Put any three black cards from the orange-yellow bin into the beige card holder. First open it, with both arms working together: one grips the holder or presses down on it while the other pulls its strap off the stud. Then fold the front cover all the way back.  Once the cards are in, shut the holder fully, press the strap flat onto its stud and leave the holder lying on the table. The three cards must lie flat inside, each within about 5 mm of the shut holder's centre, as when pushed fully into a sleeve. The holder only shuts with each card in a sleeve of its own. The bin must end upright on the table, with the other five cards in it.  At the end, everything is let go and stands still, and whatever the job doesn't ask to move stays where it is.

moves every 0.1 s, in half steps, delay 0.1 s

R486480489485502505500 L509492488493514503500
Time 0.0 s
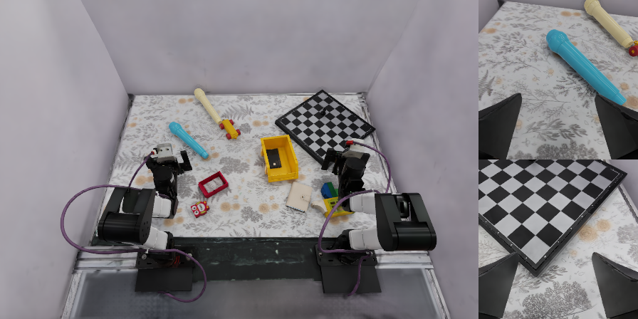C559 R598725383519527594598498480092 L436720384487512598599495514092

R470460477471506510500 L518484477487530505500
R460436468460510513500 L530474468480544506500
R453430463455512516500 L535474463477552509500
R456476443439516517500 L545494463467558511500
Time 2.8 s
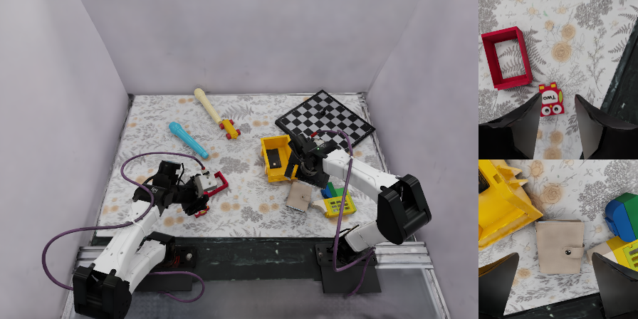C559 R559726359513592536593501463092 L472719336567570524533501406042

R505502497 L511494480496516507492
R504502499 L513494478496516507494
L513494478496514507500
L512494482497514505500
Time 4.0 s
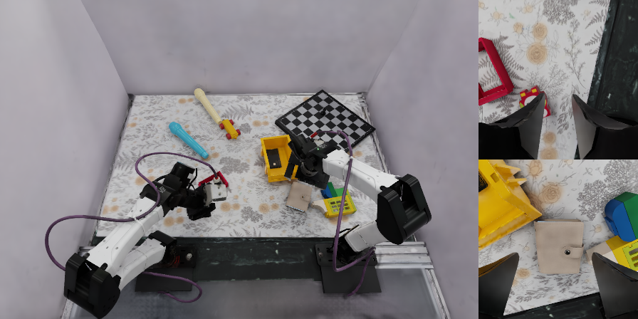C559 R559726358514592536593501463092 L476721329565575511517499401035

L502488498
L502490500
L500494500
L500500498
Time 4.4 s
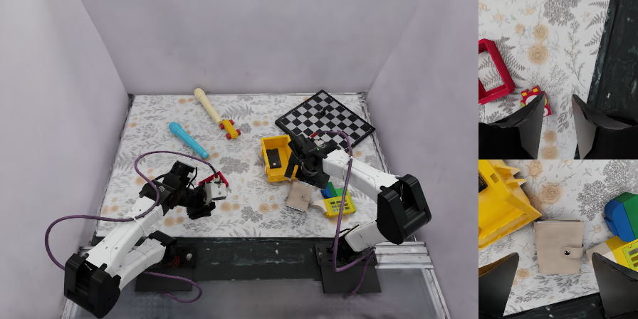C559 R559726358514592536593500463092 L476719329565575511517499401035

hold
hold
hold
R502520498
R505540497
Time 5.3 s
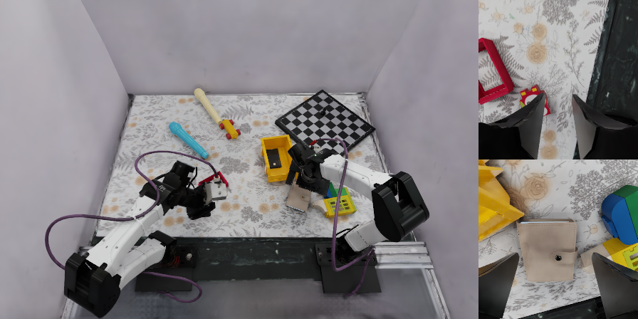C559 R562735355517593532593496463092 L476719329564576510517499401035

R487520522509498506500
R488520518509498506500
R490512516507498506500
R490510516507498506500
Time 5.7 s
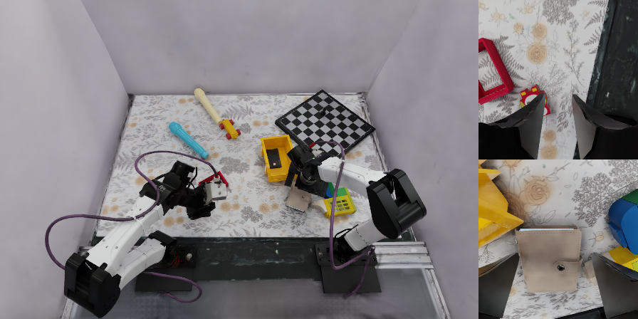C559 R561739356516593533593497463092 L476719329564576510517499401035

R491514514507498506500
R491520514507500506500
R491526512505500503500
R496522509
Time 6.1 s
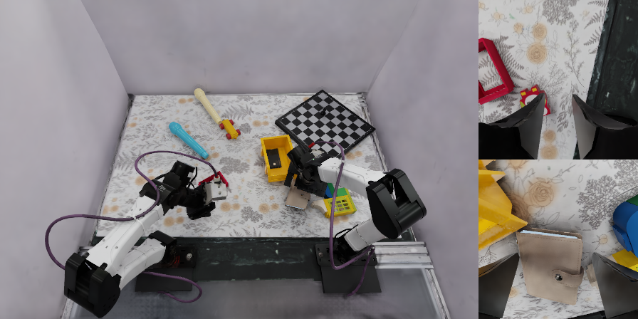C559 R560739357514593535593500464092 L476719329564576510517499401035

R501520506
R503510503
R495498511505500503492
R495498511505500503492
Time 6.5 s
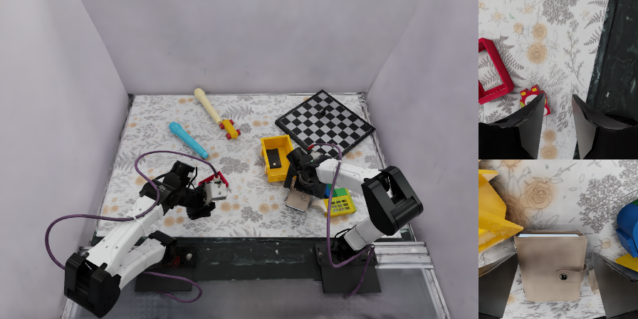C559 R561742356515593534593498464091 L476719329564576510517499401035

R493498511505500503484
R496498507503500503484
R497498505503500503484
R499498504502500500487
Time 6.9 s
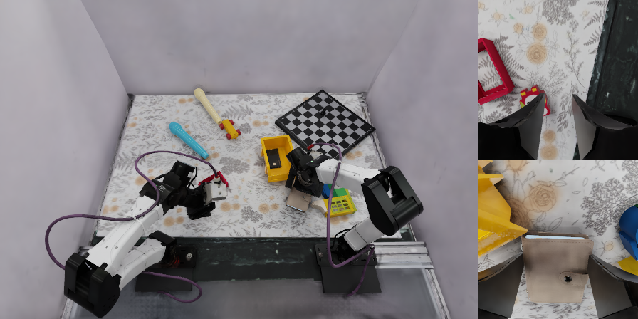C559 R560742357514593535593499464076 L476719329565576510517499401035

R499498504502500500492
R499498504502500500492
R500498502502500500492
hold
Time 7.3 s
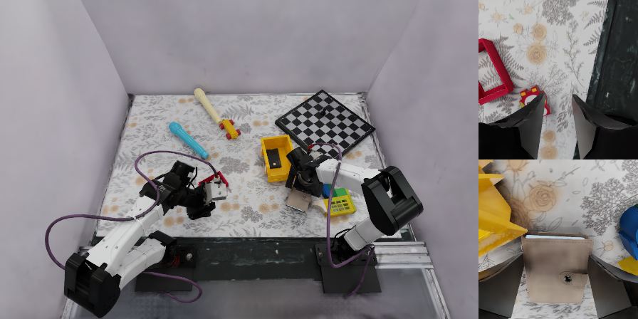C559 R560742357514592535593500464075 L476719329565576510517499401035

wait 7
R493482494
R487466487
R475462482500484500490
R462460477498468502490
R452464479498454502490
R445466479496446501490
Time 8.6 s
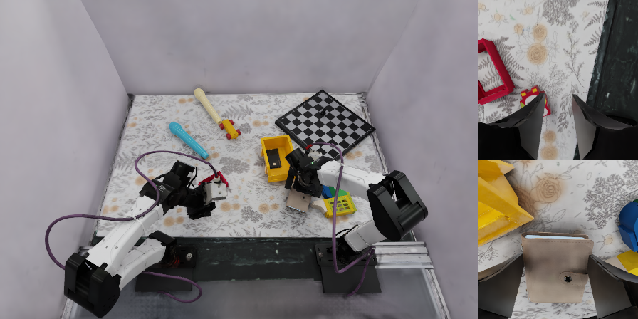C559 R558739355512592538595500470075 L476719329565576510517499401035

R441468480495442503490
R437470481495438505490
R437474479495438505490
R435476481494436507490
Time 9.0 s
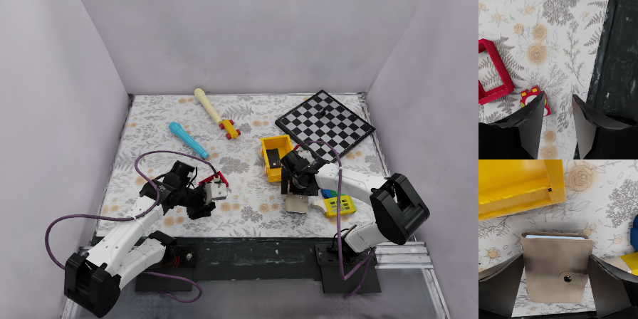C559 R553737352505592540600497495075 L476719329565576510517499401035

R430476484496436507490
R427476485498436510490
R427478487498440510490
R433480487498444510490
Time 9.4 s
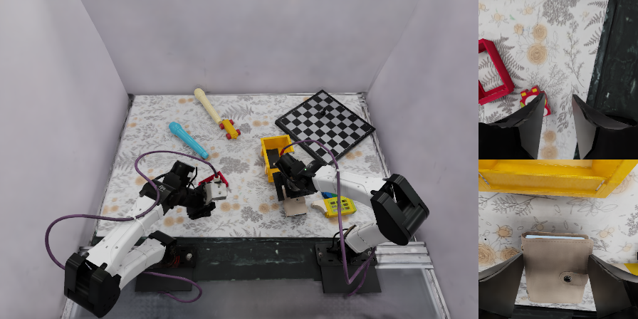C559 R547737349495592538597496523075 L476719329565576510517499401035

R439480490498452510490
R450482493496464509490
R452484493496470509490
R454484494496470509490
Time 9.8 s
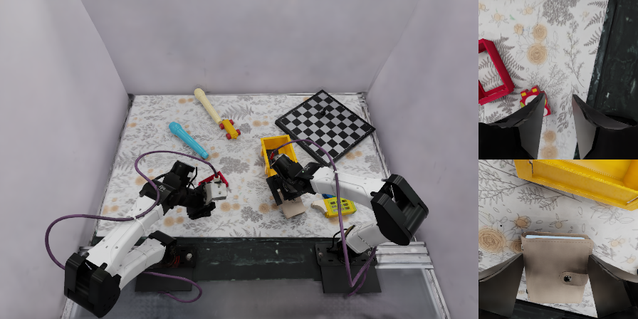C559 R543736348487592536591497541075 L476719329565576510517499401035

R451486491496468509490
R449488490494466507490
R451488491494470507490
R456488494494478507490
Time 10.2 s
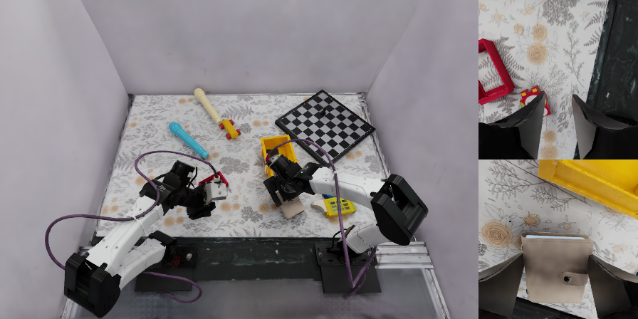C559 R541736347483592534586497551075 L476719329565576510517499401035

R464488494496484509490
R468488495496488509490
R468488495496490509490
R471490493494492509490
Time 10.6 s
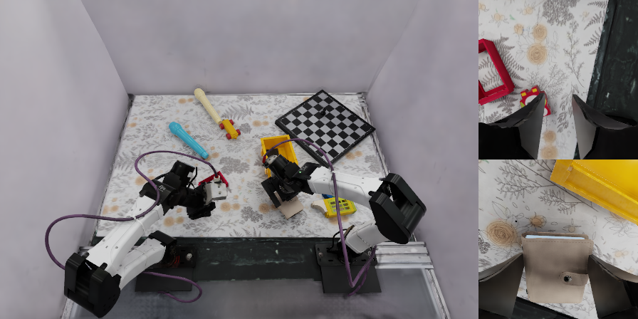C559 R539736347481592533583497555075 L476719329565576510517499401035

R474490496494492507490
R482494496497496505490
R495498495
R501502494
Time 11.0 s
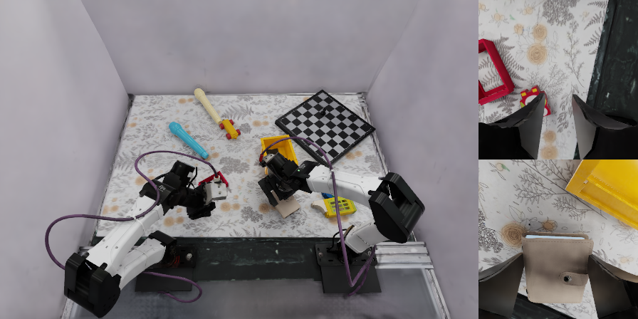C559 R535734347477592531582501558075 L476719329565576510517499401035

R505502497
R505502497
R504502499
R504502499
R504502499
R504502499
R504502499
R504502499
R504502499
R494502492498484498490
R483502486500468498490
R470502479500452498490
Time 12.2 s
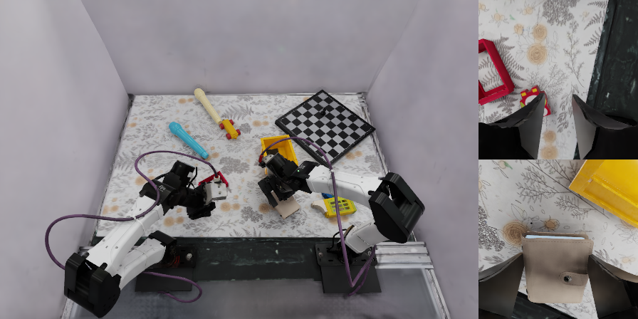C559 R535734346476592530580501560075 L476719329565576510517499401035

R463502475500442500490
R458502476500440500490
R455498480500438502490
R451494483501438504490
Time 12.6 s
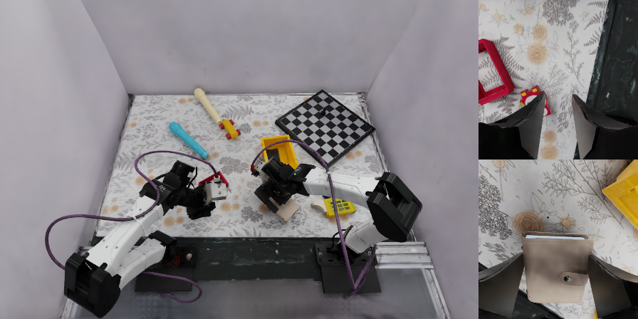C559 R532735342472593523564500577075 L476719329565576510517499401035

R449492482501436506490
R451492481499436506490
R452494479499436504490
R452494477499434504490
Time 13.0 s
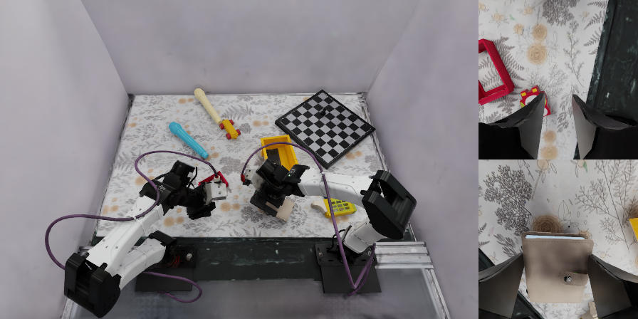C559 R527735339466593514540500592075 L476719329565576510517499401035

R455496473499434504490
R459496472497434503490
R463496473497436503490
R467496474497436505490
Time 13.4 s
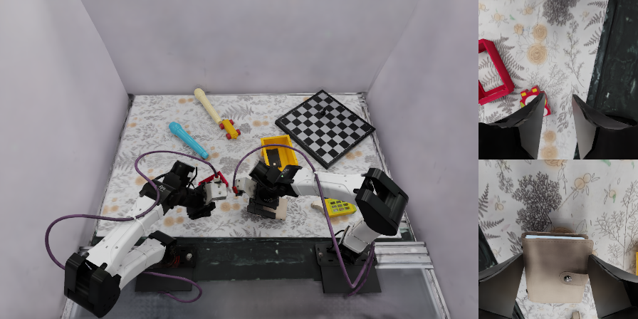C559 R522736336464593504512500599075 L476719329565576510517499401035

R471496473497436505490
R473496473497434505490
R471496473497434503490
R472496471495434503490
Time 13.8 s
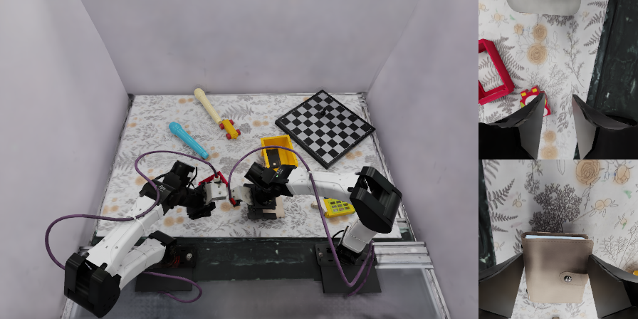C559 R519736334464593494484500599075 L476719329565576510517499401035

R474498469495434503490
R477498468493434503490
R479500466493434503490
R479500466493434503490
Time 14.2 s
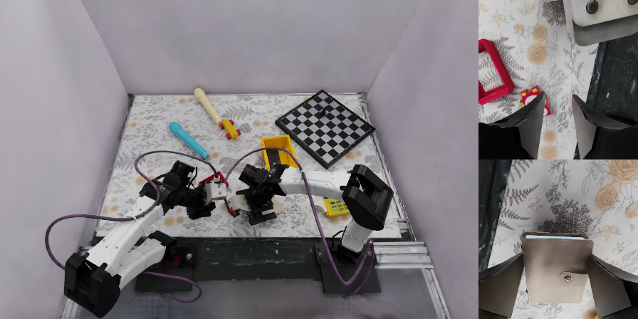C559 R516736331468593484456500590075 L476719329565576510517499401035

R481500465493434505490
R485498466493434503490
R487498468491434502490
R487500468491436502490
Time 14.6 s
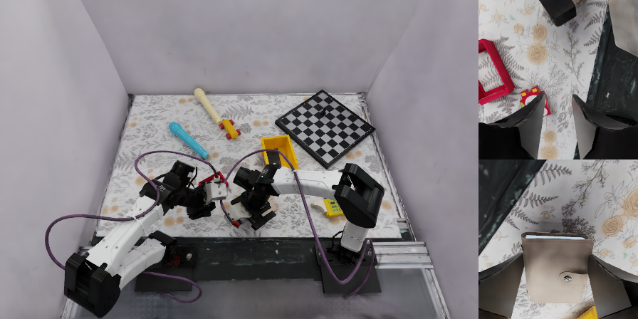C559 R514736328474594476432501573075 L476719329565576510517499401035

R491502469491436502490
R495502468491436502490
R497502469490436500490
R498504471490436500490
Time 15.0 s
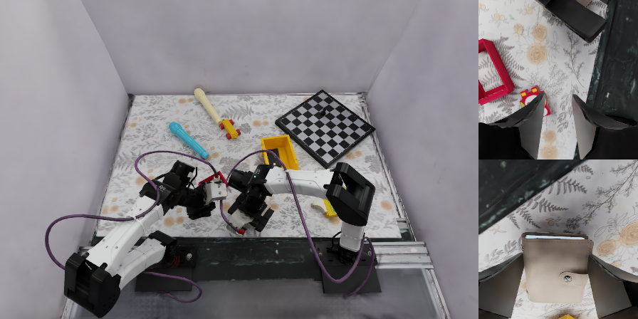C559 R512737327482594470414500551075 L476719329565576510517499401035

R500504471490436500490
R505506470490436500490
R506504473490436500490
R508508475490440498490
